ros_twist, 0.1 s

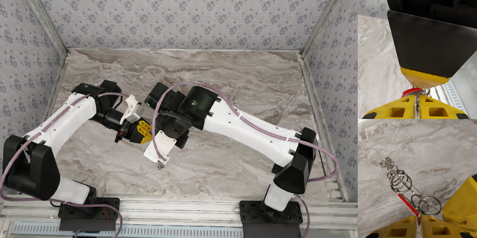R 156 54 237, 4 40 -91, 39 84 38, 3. L 168 84 237, -30 -90 -30, -94 23 27, 1. Camera -163 -17 925, 50 3 -87, 3 -100 -1

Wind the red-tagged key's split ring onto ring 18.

right_twist: {linear: {x: -0.008, y: -0.002, z: 0.000}, angular: {x: 0.18, y: 0.47, z: 0.07}}
right_gripper: {position: 0.000}
left_twist: {linear: {x: -0.007, y: -0.007, z: 0.001}, angular: {x: -0.04, y: -0.06, z: -0.03}}
left_gripper: {position: 0.000}
